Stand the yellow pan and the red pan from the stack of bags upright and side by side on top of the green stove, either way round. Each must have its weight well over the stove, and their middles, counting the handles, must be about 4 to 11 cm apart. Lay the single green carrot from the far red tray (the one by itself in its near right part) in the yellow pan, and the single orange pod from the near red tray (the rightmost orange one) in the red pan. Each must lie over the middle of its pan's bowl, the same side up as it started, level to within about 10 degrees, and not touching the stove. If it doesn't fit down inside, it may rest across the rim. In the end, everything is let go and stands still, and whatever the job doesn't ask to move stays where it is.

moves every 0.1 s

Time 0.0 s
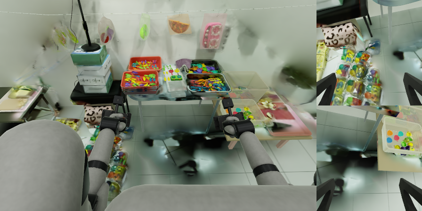C545 R586657384516567573597476502089e574602268 L445655387487565575598521498089e454602270

R494500498499500501500 L504500494498501499500 B500500498
R487499496497500501500 L507501488497501498500
R474500491494499502500 L514501478494502497500
R464499490493498503500 L522505469491503495500
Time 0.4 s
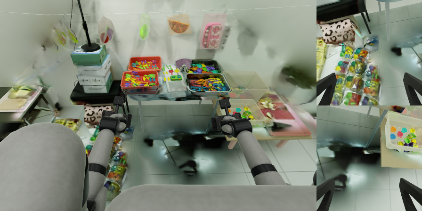C545 R580658381514571569597477504089e573603267 L448654382489569571598520496089e453603266

R469499492494499503500 L519505474493502496500
R472499491494499503500e483506499 L517504474493502496500e505507483
R469498489493499503500e480506499 L520502470491503495500e506507482
R465498489493499503500 L521502469492503495500
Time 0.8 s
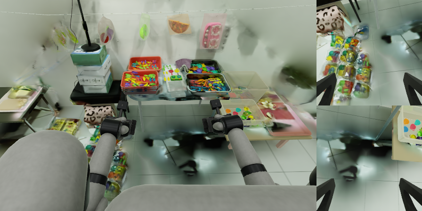C545 R567658377509578562598482508089e567604267 L455654371495577564599514491089e453605260

R464499489493499503500 L520502470492502496500
R466498489493499502500 L523503468491503495500
R468497490493499502500 L523502469492503495500
R467497490493499503500 L520502471492503496500
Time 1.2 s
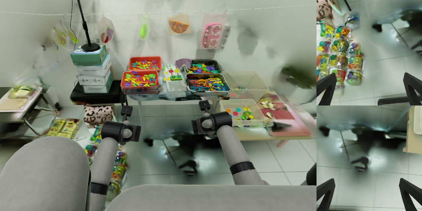C545 R554658372505584554599487511089e561605268 L462653360501583556599508486089e454606254

R466496490493499503500e476501504 L520503471492503495500
R466495491493499503500e475501504 L518502474493503495500
R463496490493498503500 L514502480494502497500
R464498489492498503500 L512502485495501497500
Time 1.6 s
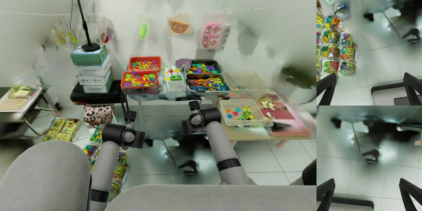C545 R540657368499589545599493515089e553605270 L468653351505587548598503483089e454607250

R468498489493499502500 L510501489497501497500
R473497491494500502500 L506501493
R478497493495500501500 L504502497
R482499494496499501500 L504502498
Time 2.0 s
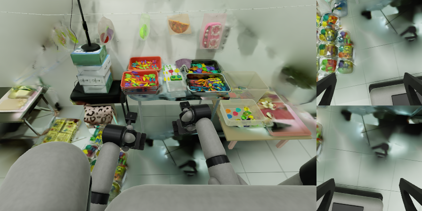C545 R530656365496592538599498516089e547604272 L469653349507588547598502482089e455607249

R486499495497499500500 L503502498
R489499495497500500500e485499500 L503502499
R491499496e485499500 L503501499
R490499496498500501500 L502501499
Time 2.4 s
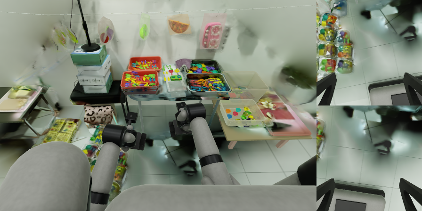C545 R526656364495593535599499516089e543603272 L469653349507588547598502482089e455607249

R491499497497499501500 L502501499
R492499497
R491499497
R493497499499499500500
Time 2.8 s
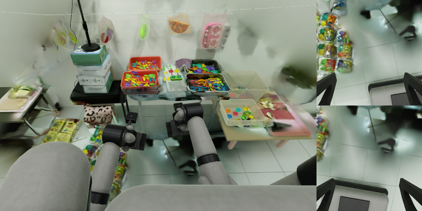C545 R522656362493594533599501517089e541603272 L469653349507588547598501482089e455607249

R498498499
hold
hold
R501499501
hold
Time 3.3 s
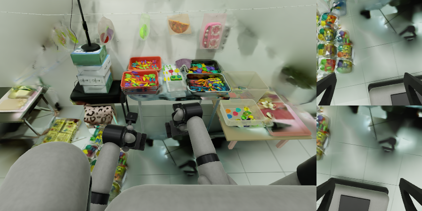C545 R522657362493595532598501518089e541603273 L469653349507588547598501482089e455607249

R501498501
hold
B505501499
B510501499
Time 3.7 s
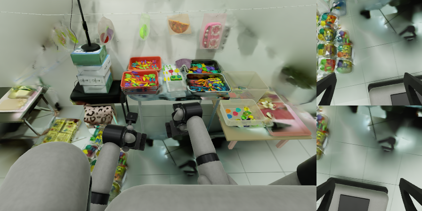C545 R522656362494595532598501518089e541603273 L469653349507588547598501482089e455607250

B515502499
B518502498
B519503498
B519503498
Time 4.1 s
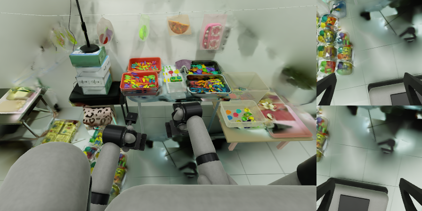C545 R525659359494595532598500517089e544605270 L472656346508588547598501482089e458610246

B519503498
B520503498
B520503498
B520503498
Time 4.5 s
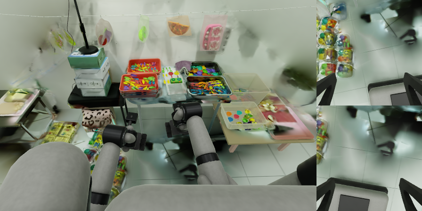C546 R524657359494595532598500518089e544603270 L472654345507588547599501483089e458608245

B520503498
B519503498
B519503499
B519503499
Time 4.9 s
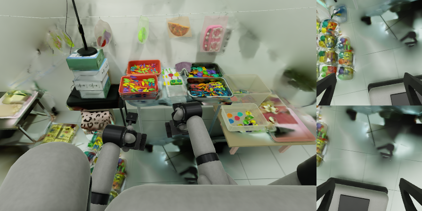C545 R524658359494595532599500517089e542604270 L471655346508588547598501481089e455609247

B519503498
B519503498
B519503498
B520503498
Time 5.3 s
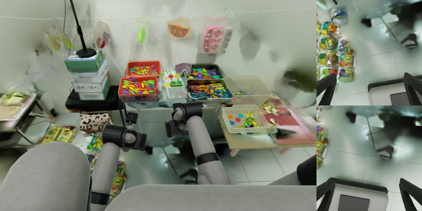C546 R523657358494595532598500518089e542604269 L470654345507588547598501482089e456608245

B520503498
B520502498
B520502498
B519503498
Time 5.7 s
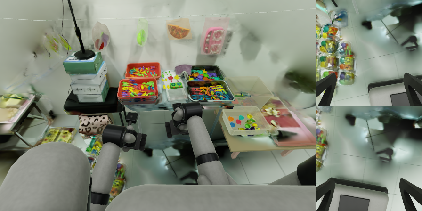C545 R524661359494595532599500517089e542607269 L471658345508588547598501482089e456612246

B519503498
B519503498
B519503498
B519503499
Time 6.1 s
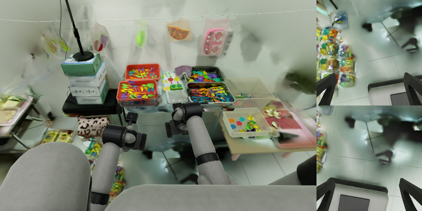C545 R524658359494595532598500518089e543605270 L471656345507588547598501483089e457609246

B519503498
B520503498
B520503498
B520503498
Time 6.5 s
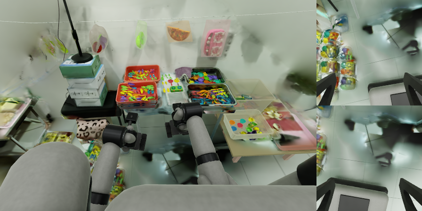C545 R520658360494595532598500517089e538605271 L467656347508588547598501482089e452609248

B520503498
B519503498
B519503498
B519503498
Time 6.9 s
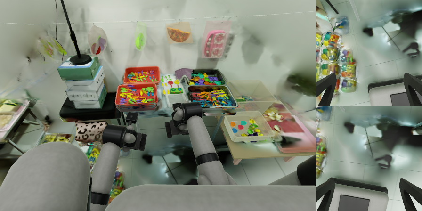C545 R523659355494595532598500518089e542606265 L471657341508588547598501482089e456611242

B519503499
B519503499
B520502498
B520502498
